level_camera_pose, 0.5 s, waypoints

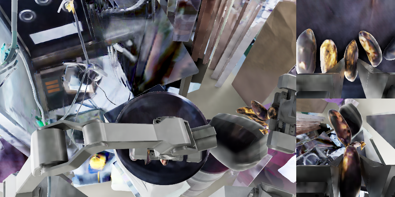R 324 664 291, -12 95 28, -27 24 -93, 26. L 48 792 234, -5 98 21, 100 6 -4, 21. Camera 810, 0 89 46, 100 0 0
R581666323488595528473524407026 L512698308495598521600506496021

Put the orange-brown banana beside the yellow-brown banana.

R581666323488595528473524407024 L512695308495598521600506496032
